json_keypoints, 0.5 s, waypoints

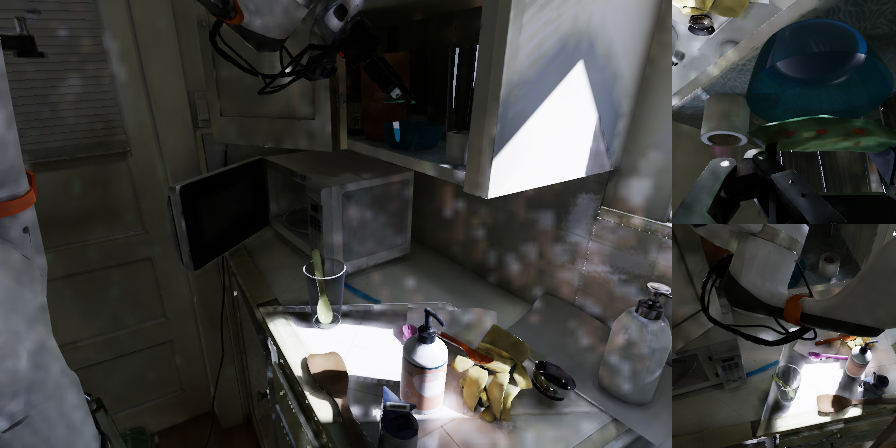R 663 41 456, 36 -58 -73, 86 51 3, 68. Camera 38 -394 511, 65 66 -38, 71 -71 -3
{"arm": {"points": [620.0, 110.1, 544.3, 625.4, 18.8, 455.1, 701.3, 63.3, 457.4]}}

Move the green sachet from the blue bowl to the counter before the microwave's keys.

{"arm": {"points": [609.9, 109.8, 548.3, 621.4, 20.4, 461.6, 682.7, 56.5, 461.5]}}
